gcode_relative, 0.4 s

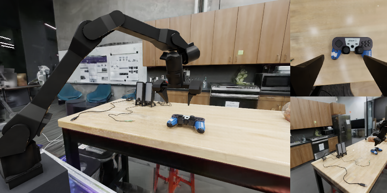R 458 -211 115, 37 3 -93, 8 -100 0, 85. Camera -75 -408 242, 82 55 -18, 56 -83 -1

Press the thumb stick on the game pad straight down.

G91 G1 X-3.0 Y1.6 Z4.4 A0.0 B0.0 C0.0 S85.3
